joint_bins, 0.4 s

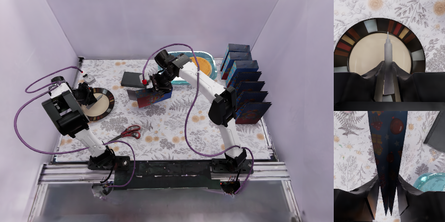R joints 43 126 125 -67 -24 -61, 335 67 168, -2 53 -85, 94 29 16, 29. L joints 36 99 65 -41 46 67, 331 425 85, 57 -48 -67, -61 -79 5, 16. Camera -220 27 942, 49 0 -87, 2 -100 1

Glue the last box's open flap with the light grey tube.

115 126 130 99 117 76 0 131 145 113 156 129 130 0
